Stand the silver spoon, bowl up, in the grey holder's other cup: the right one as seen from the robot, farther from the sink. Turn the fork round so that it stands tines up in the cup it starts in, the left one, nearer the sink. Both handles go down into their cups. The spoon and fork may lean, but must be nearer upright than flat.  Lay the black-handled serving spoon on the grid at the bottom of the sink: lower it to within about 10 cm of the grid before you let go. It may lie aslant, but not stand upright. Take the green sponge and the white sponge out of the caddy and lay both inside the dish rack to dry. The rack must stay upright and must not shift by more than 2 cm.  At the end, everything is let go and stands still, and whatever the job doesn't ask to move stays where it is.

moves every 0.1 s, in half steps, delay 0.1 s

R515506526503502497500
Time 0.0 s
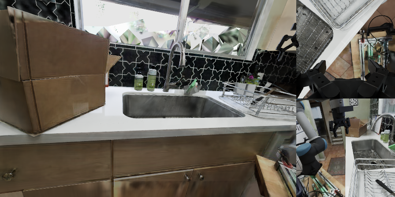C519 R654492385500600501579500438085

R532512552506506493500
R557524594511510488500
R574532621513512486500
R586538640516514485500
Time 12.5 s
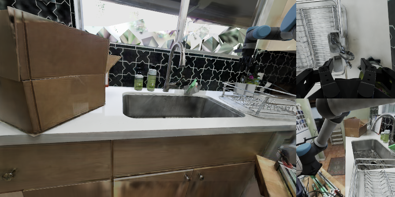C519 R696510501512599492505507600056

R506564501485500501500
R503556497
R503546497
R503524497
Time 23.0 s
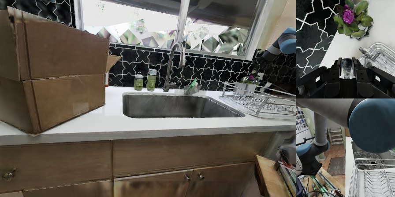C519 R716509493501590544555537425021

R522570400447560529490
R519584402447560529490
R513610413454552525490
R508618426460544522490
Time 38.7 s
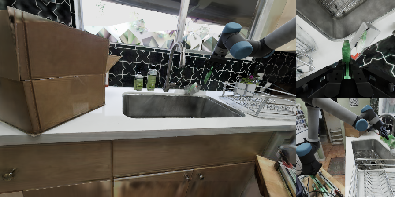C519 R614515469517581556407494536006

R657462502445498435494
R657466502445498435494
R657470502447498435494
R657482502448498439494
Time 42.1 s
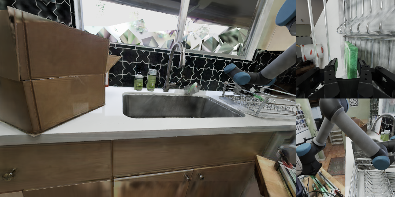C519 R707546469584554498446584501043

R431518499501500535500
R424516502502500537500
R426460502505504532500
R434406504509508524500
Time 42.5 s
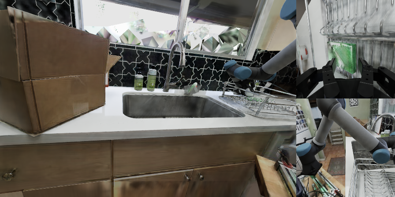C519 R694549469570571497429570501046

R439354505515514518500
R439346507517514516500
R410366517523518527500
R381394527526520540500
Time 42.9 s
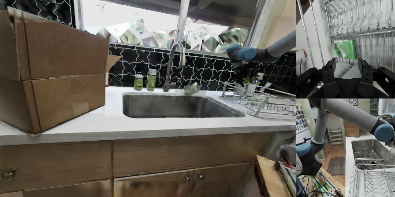C519 R684527470562579498422562512046

R352450539527522555500
R343486546526520559500
R338518549525520563500
R340524549525520563500
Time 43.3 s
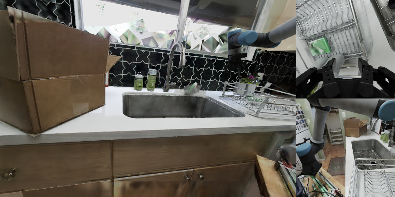C519 R655520478528596507409524533046

R342528549523518562500
R342528549526518561500
R344530548524518560500
R347530544522518560500
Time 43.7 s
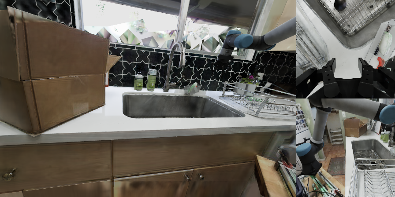C519 R630525486494598519411487544046

R380524535516512547500
R409520525513510536500
R454510513507504516500
R479506504503502507500
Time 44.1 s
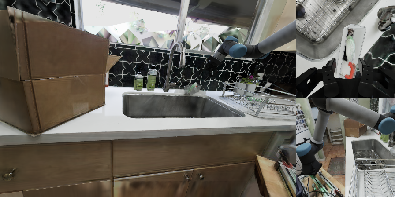C519 R609529492470590531423458548046

hold
hold
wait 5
R490520508500498500500
R482540515500496498500
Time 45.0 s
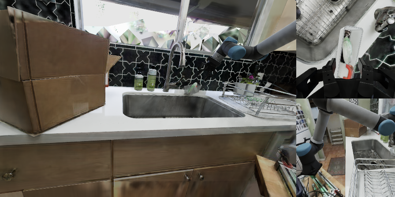C519 R608530492469590531423457548046

R473566523500494498500
R472574525
R474568523
R482554519
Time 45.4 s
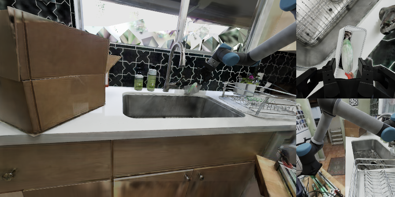C519 R603541496468590530422457546046

R490528510
R497512505
hold
hold
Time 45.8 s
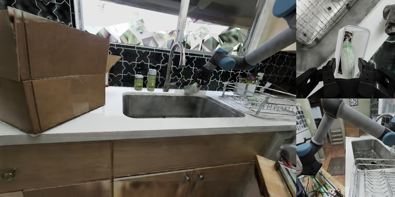C519 R601546497468590530422457545046

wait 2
R500500502500498500460
R500500500500498500460
R500500500500500500460
R500500498500500500469
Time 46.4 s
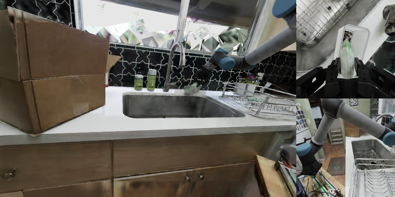C519 R601546497468590530422457545018

R510472492500500500482
R518446481500500500482
R531412470500500500482
R536396465
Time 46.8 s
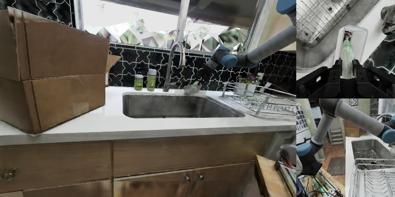C519 R604539495468590530422457545018

R544384458499498496490
R549386453498498491490
R574404432488492469490
R598422415483486447490
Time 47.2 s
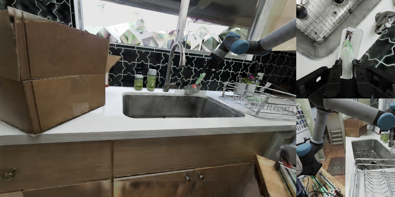C519 R612522488472592528419462545018

R621440397475478425490
R627448395473476418490
R630452391470476414490
R630452393472476414490
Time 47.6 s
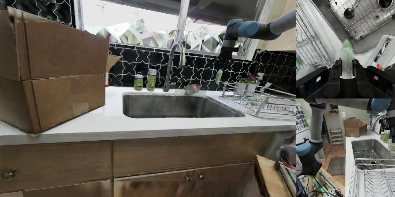C519 R637511467521597509407517534018

R630456393471474416490
R631462396473476418490
R637484405475478425490
R643504415478480434490
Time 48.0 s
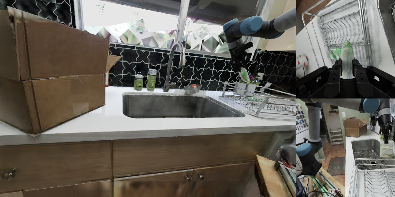C519 R658506451562578501422561515018

R645538435482484449490
R642560451486490462490
R631586471493496478490
R624598484496498489490
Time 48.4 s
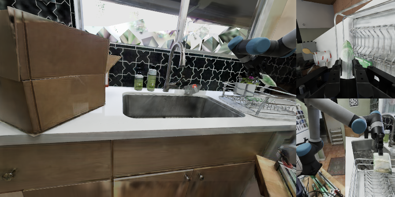C519 R687515439584554500446584501018

R593586494
R570568497
R533534499
R515516497
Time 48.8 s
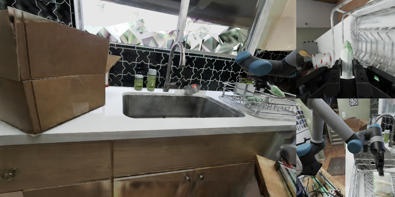C519 R701528439585553500447585500018

hold
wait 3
R502518498
R506536499
R508554500
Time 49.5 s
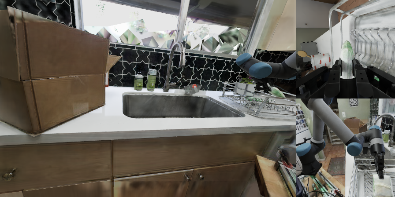C519 R702531438585553500447585500018

R508556500
R509556498
R509552498
R506534499
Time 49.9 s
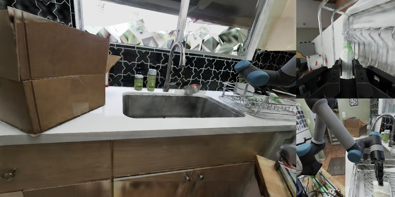C519 R703541438585553500447585501018

R502516500
R500504500
hold
hold
R500502500500500500540
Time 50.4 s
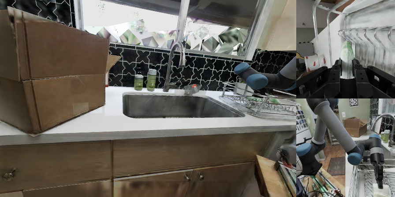C519 R703542438585553500447585500018

R500502500502500500540
R500500500502500500540
R500500500500500500533
R478508499499500512522
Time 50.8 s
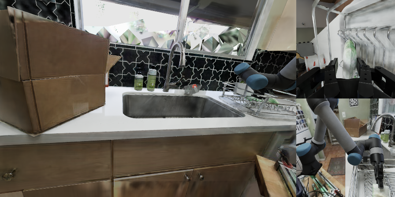C519 R703543438585553501447585501044

R455516498499500522511
R433518500501500533500
R426518500503500535500
R437460509513488534500
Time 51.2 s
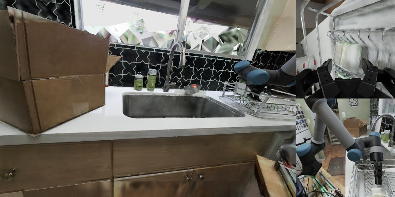C519 R694547438574567500433574500060

R450406514525478528500
R470354516535470518500
R479344514540470515500
R485338513540468513500
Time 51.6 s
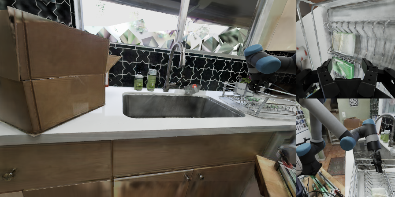C519 R687530440563575520423564501060

R483342513538468512500
R488376510529476508500
R490406506521482507500
R495454503512492503500
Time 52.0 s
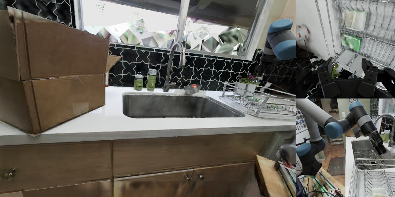C519 R684505442552572546419558500060

R498476502506496501500
R500496500
R500496498
R500494500
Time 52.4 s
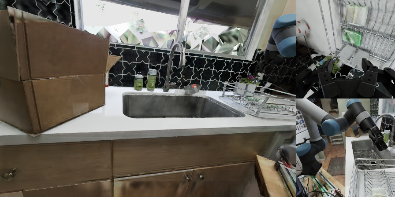C519 R684501443550571549418558499060

R500494500
hold
hold
hold
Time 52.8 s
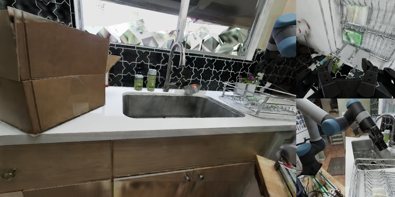C519 R684501443550571550418558500060

hold
hold
hold
hold
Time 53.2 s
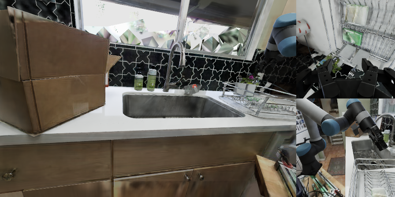C519 R684501443550571550418558500060

hold
hold
hold
hold
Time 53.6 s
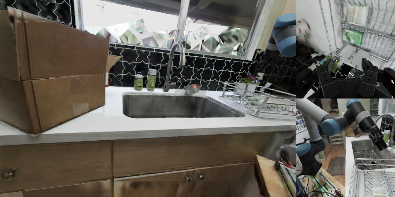C519 R684501443550571550418558500060

hold
hold
hold
hold
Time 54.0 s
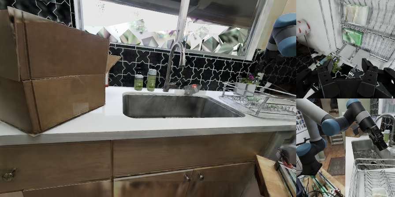C519 R684501443550571550418558500060

done
